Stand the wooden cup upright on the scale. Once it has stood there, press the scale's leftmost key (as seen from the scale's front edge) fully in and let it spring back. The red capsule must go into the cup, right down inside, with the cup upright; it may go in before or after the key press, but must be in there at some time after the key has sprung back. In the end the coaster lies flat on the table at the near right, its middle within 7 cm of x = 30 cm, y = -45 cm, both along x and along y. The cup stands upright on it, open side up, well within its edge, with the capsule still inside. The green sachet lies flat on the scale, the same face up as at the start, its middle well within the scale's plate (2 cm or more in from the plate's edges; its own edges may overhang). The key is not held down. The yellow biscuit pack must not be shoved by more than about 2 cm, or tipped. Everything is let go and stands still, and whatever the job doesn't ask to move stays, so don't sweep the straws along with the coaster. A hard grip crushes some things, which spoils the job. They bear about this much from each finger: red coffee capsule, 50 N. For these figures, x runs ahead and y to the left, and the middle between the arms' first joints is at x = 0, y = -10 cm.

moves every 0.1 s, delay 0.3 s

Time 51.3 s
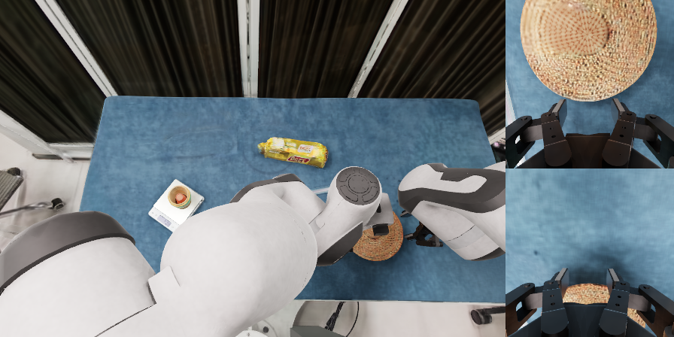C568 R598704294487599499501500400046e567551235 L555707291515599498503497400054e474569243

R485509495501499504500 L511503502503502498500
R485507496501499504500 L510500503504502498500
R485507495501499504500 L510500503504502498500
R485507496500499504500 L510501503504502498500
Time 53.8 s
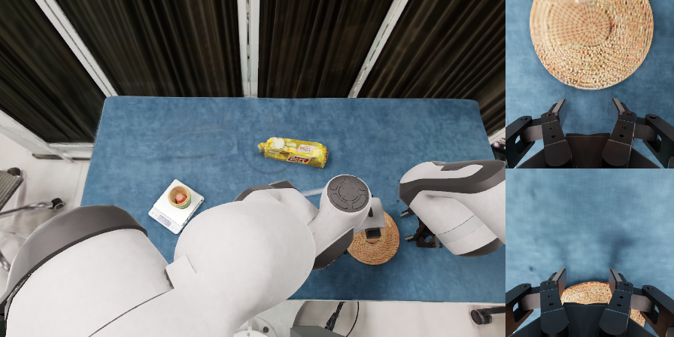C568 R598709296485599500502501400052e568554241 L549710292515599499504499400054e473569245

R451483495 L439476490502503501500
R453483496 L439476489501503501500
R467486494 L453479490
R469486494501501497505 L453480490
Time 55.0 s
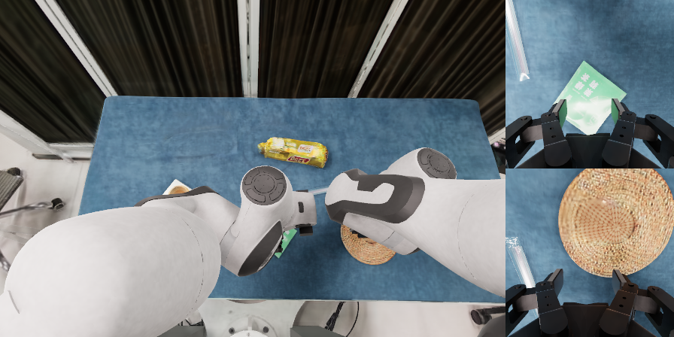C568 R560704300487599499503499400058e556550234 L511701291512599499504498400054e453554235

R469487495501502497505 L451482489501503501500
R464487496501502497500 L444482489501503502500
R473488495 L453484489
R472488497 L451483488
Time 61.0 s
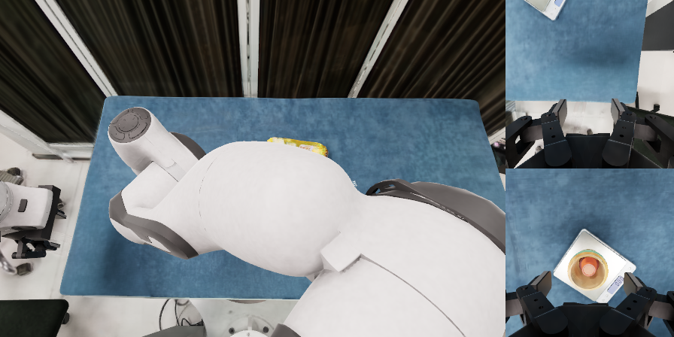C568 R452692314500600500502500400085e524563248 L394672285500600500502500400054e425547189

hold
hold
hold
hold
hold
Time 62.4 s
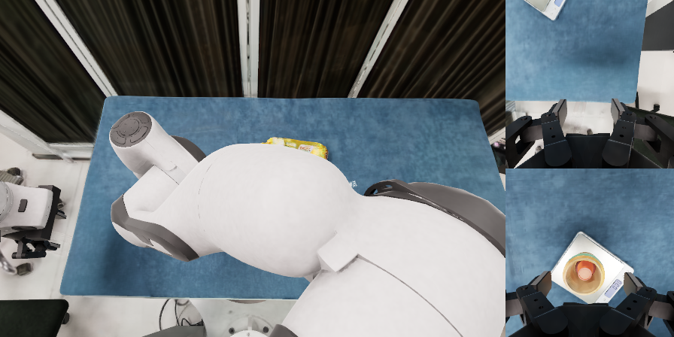C568 R452695312501600500502500400085e524564248 L394672285500600500502500400054e425547189

R494518506
R493516506
R493513506
R493510506
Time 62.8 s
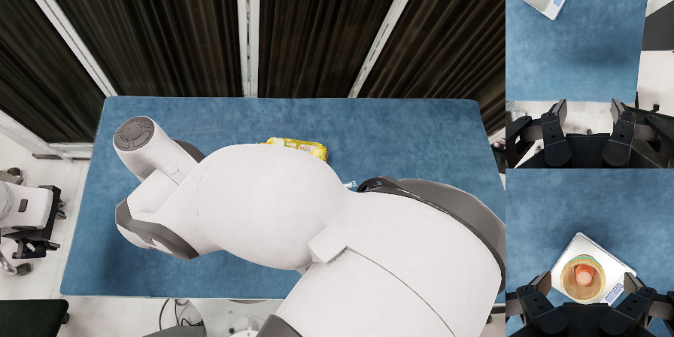C568 R452698312501600500502500400085e523565250 L394672285500600499502499400054e425547189

R493508506
R493508507
R494507506
R495506505
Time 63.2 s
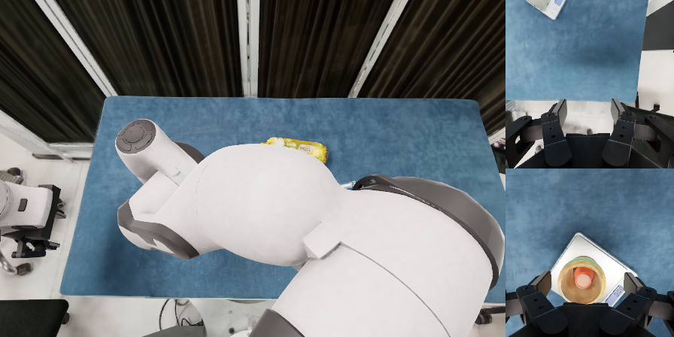C568 R452699312501600500502500400085e522566251 L394672285500600500502500400054e425547189

R496503504
R498501502
hold
hold
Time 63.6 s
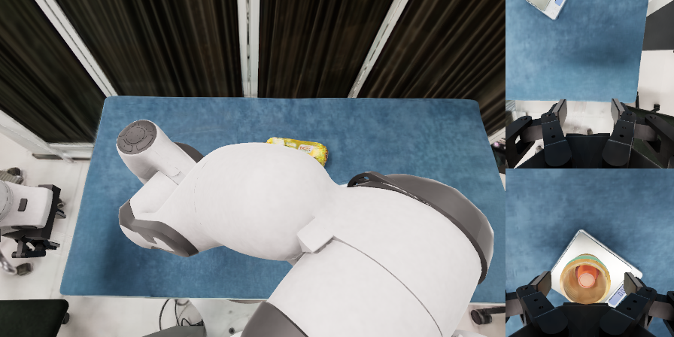C568 R451701313500600500502500400085e521567252 L394672285500600500502500400054e425547189

hold
R501499499
R501499499
R501499499
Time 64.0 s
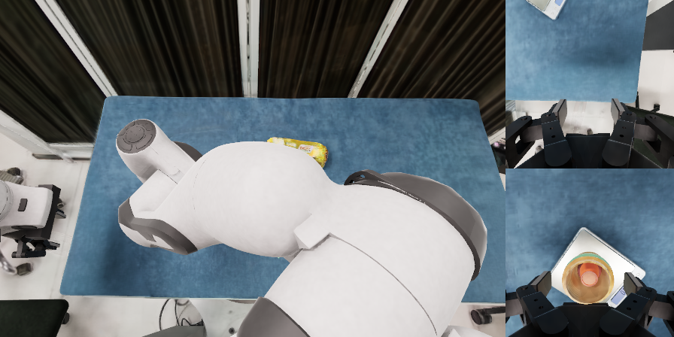C568 R450702314500600500502500400085e521568252 L394672286500600500502500400054e425547189

R501499499
R501499499
R501499499
R501499499
R501499499
R501499499
R502499499
R502499499
R502499499
R501499499500500499460
R501499499500500499460
R501499499499500499460
R501499499499500500467
R502499499499500500476
R501499499499500500485
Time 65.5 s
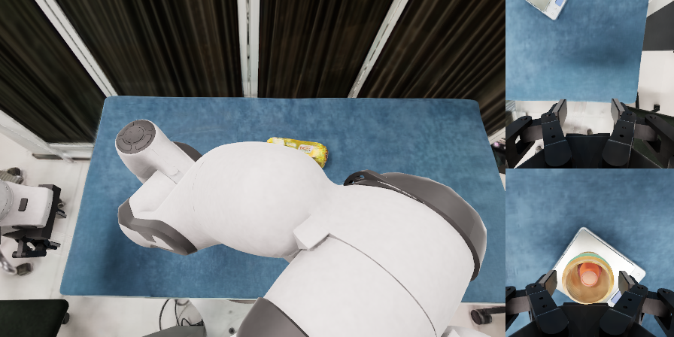C568 R450702314500600501502501400064e521568252 L394672286500600500502500400054e425547189

R501499499499500500486
R501499499499500500486
hold
hold
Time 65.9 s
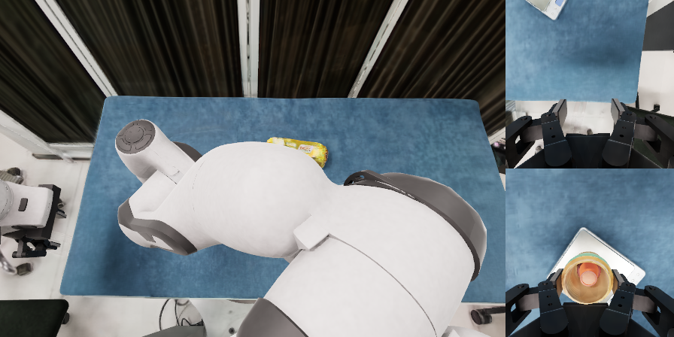C568 R451702314500600500502500400054e521568252 L394672286500600500502500400054e425547189

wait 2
R508489499
R516479497
R530477493
R541480489
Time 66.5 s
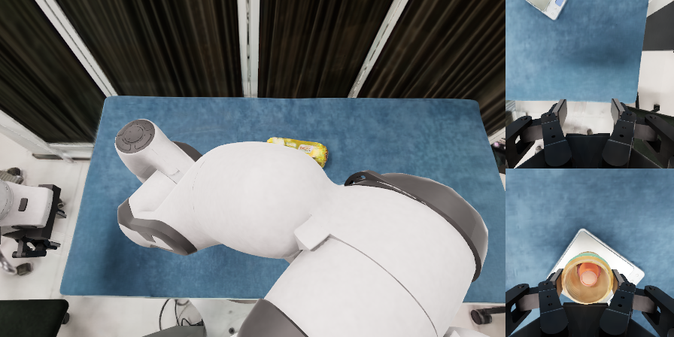C568 R451701314501600500501500400054e522567251 L394672286500600500502500400054e425547189

R548485485
R550492483
R549496483
R547498484501498502490
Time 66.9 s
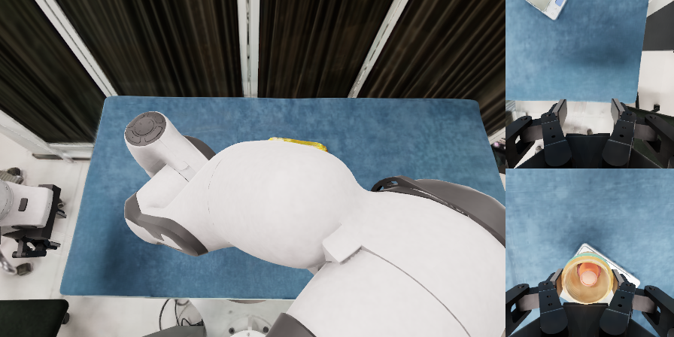C568 R461695314502600500500500400054e527562248 L394672286500600500502500400054e425547189

R531499488502498503490
R531499489502498503490
R533499489502498503490
R540500489502499503490
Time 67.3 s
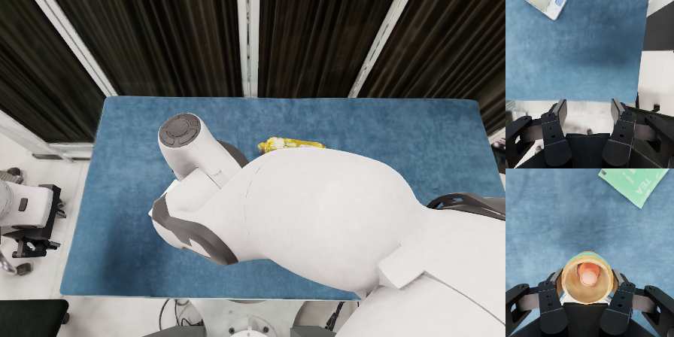C568 R476695310503600498500498400054e533557243 L394672286500600500502500400054e425547189

R531500492502499503490
R533499493502499503490
R535499493502498503490
R540499492502498503490
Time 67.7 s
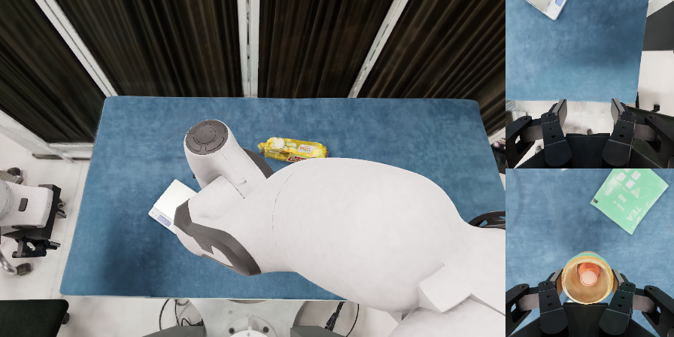C568 R487695307503600498500498400054e537554239 L394672286500600500502500400054e425547189

R531499494502499503490
R533499494503499503490
R535499493503499503490
R540500492503498502490
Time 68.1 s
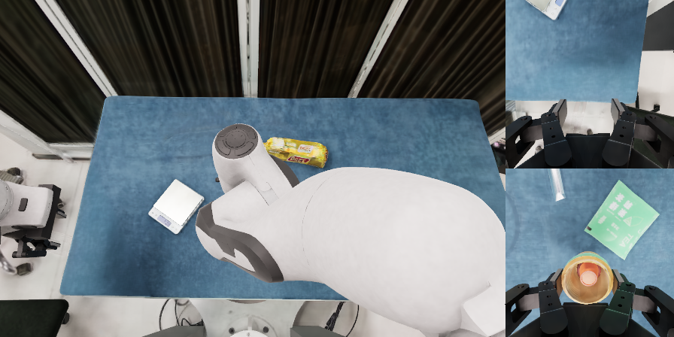C568 R498695305503600497500497400054e541552236 L394672286500600500502500400054e425547189

R531499494503498502490
R532499494503498502490
R534499494503498503490
R540499494503499503490
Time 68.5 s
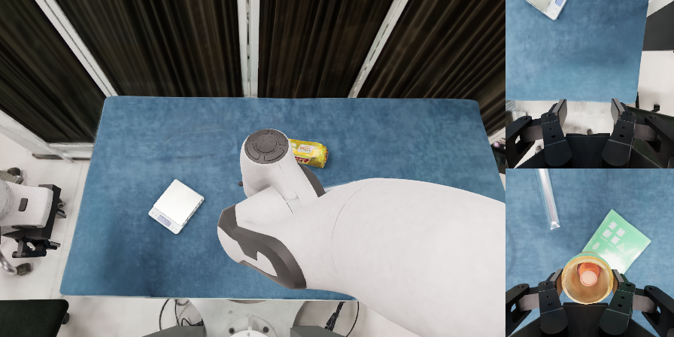C568 R509696303502600497500497400054e544550232 L394672286500600500502500400054e425547189

R531499496503499502490
R533499496503499502490
R535499495503498502490
R541499494503498502490
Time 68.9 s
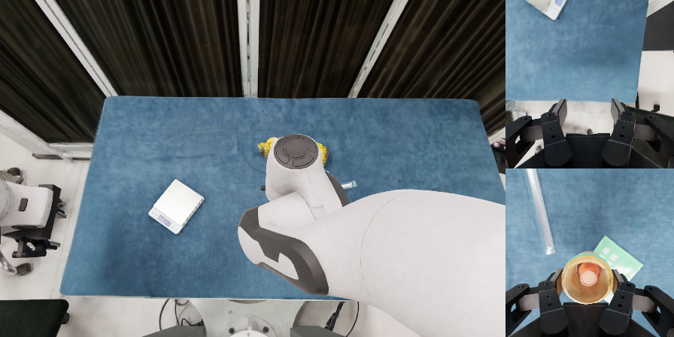C568 R520696301502600497500497400054e547549229 L394672286500600500502500400054e425547189

R532499496504498502490
R533499496504499501490
R535499495504499501490
R541499495503498501490
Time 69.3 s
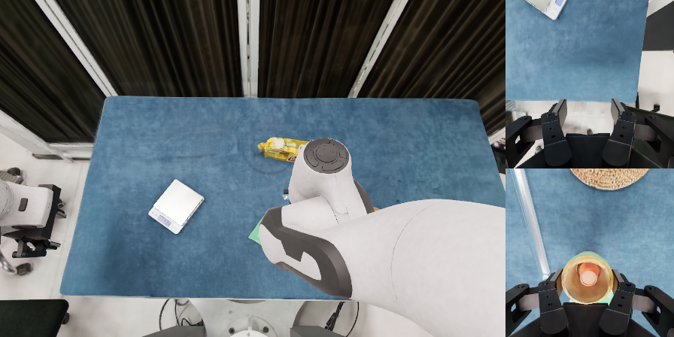C568 R532696298501600497501497400054e549548226 L394672286500600500502500400054e425547189

R532499497503498501490
R534499497504498501490
R536499497504498501490
R542500495504498501490
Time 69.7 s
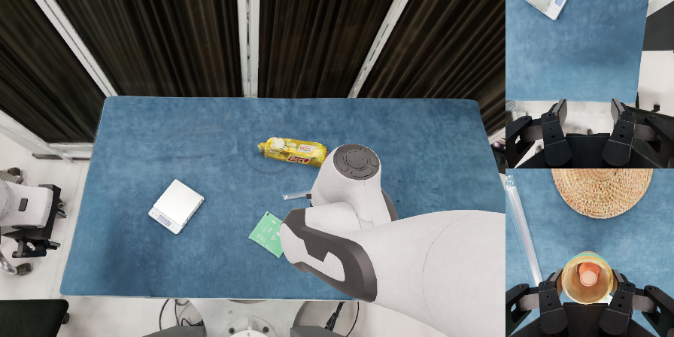C568 R543696296501600497500497400054e552547223 L394672286500600500502500400054e425547189

R533499497503498500490
R535500497503498500490
R537500497504498500490
R543501496504497500490
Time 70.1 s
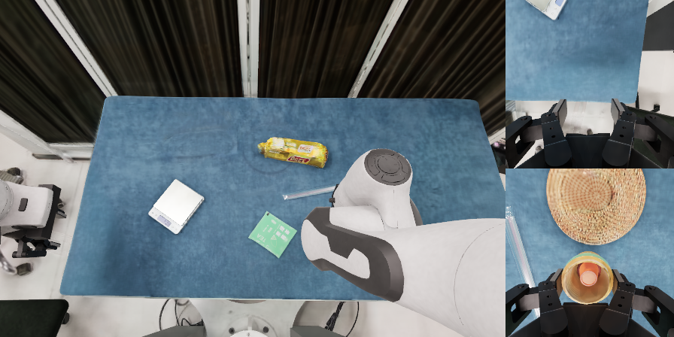C568 R553696294500600497500497400054e554547221 L394672286500600500502500400054e425547189

R534501497504497499490
R534502497503497499490
R531503498503497499490
R530504499503497499490
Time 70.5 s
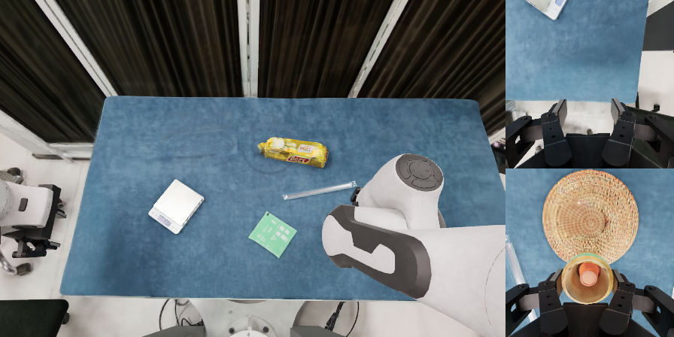C568 R564697292499600497499497400054e557546220 L394672286500600500502500400054e425547189

R529505499503497499490
R522505501503497498490
R515509502503497498490
R510513503502497498490
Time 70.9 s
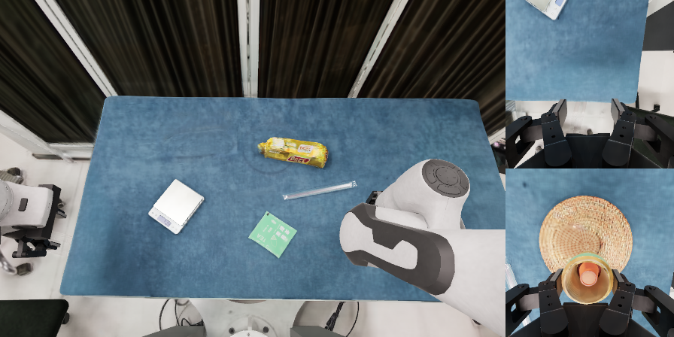C568 R572697290499600498499498400054e558546220 L394672286500600500502500400054e425547189

R508516503502497498490
R508517504502497498490
R508516504502498499490
R507515504
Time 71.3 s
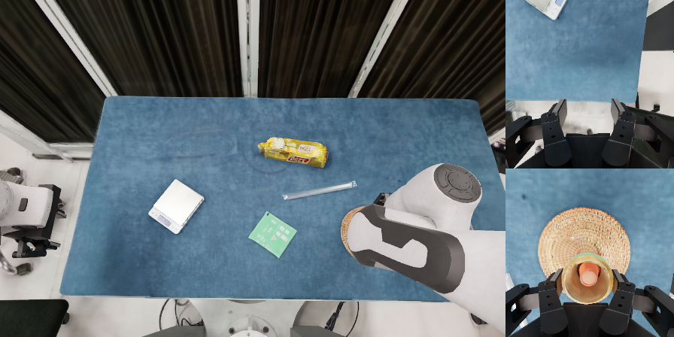C568 R575698290499600498500498400054e559547221 L394672286500600500502500400054e425547189

R507515505
R506514506
R506511506
R505509506
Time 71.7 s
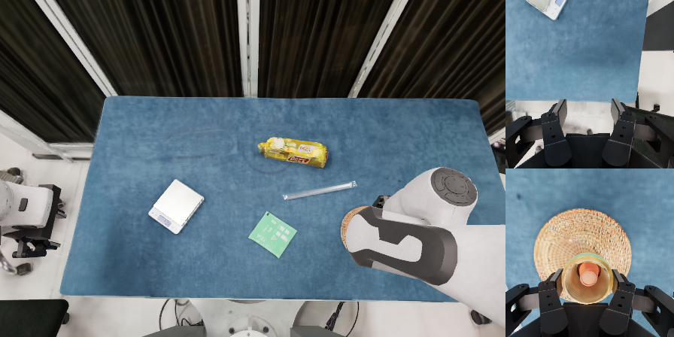C568 R575701289499600498500498400054e559547225 L394672285500600500502500400054e425547189

R505507507502498499490
R504505508502498499490
R504505508502498499490
R504505508
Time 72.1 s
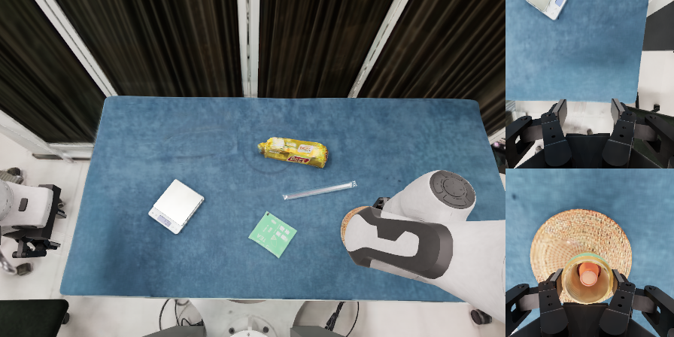C568 R576703289499600498500498400054e560548227 L394672285500600500502500400054e425547189

R504505507
R503504505
R502503503
R501501502
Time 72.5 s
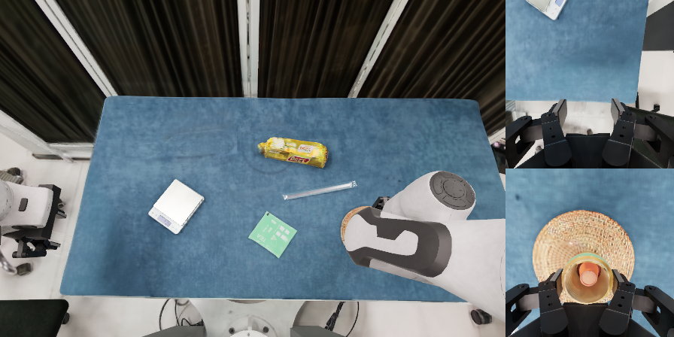C568 R576703290499600500502500400054e560548228 L394672285500600500502500400054e425547189

hold
hold
R499498499
R499498499
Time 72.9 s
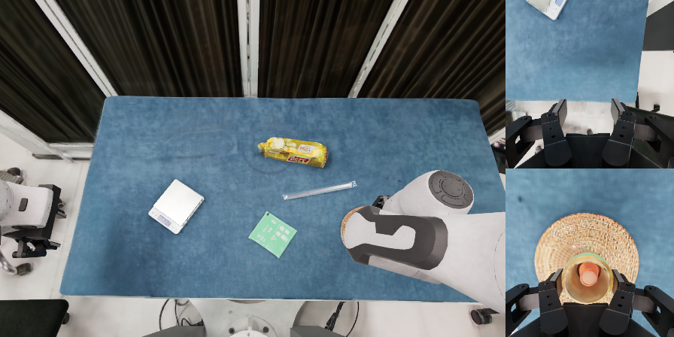C568 R577704291500600500502500400054e560549230 L394672285500600500502500400054e425547189

R499499499
R499499499
R499499499
R499499499
R499499499
R499499499
R499499499
R499499499
R499499499
R499499499
R499499499
R499498499500500500521
R499498499500500500521
R499497499500500500521
R499497499500500500513
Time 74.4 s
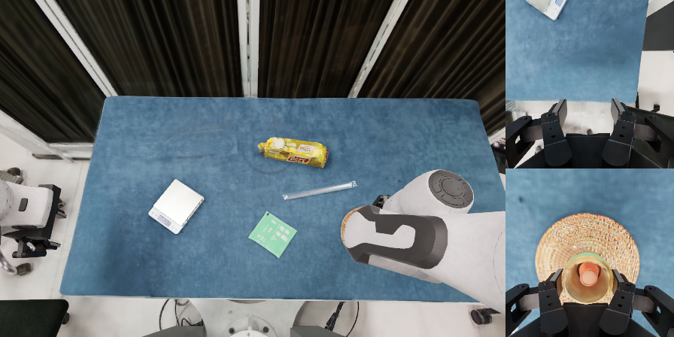C568 R577704291500600500502500400054e560549230 L394672285500600500502500400054e425547189

R499494499 L513504501500497500500
R499491498 L526507502500494500500
R499489498 L539511504501491500495
R500487497 L546513505501490500495
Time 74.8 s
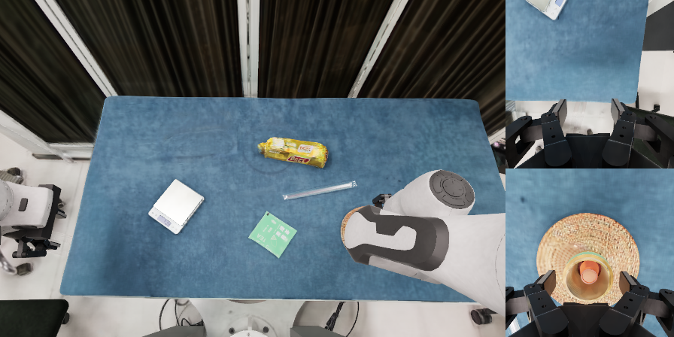C568 R577704291500600501502501400075e560548229 L395672285500600500503500400054e425547189

R500487497 L547513505500489500500
R501487496 L547513505500488500500
R502487496 L546513506500488500500
R503488496 L546515506500488500500
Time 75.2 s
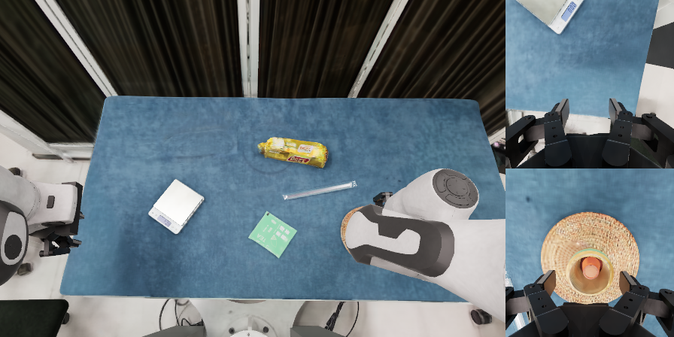C568 R576701292499600502503502400075e559548225 L407675287500600500512500401048e426547190

R504488495 L546516506500488500500
R505488495498502498500 L546517507499488500500
R505488495498502498500 L546517507499488500500
R505487495498502499500 L546517508499488500500
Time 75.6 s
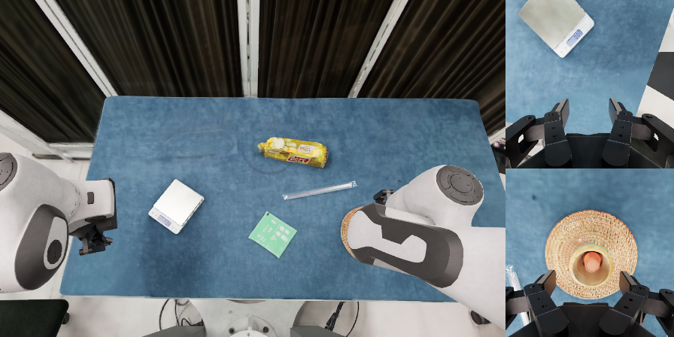C568 R575697292499600502503502400075e559547221 L421678288500600501524501403048e427547193

R504487495 L547518508499488500500
R505487495 L547518508499488500500
R505487495 L548517509499488500500
R505488495498501498500 L549517511499488500500
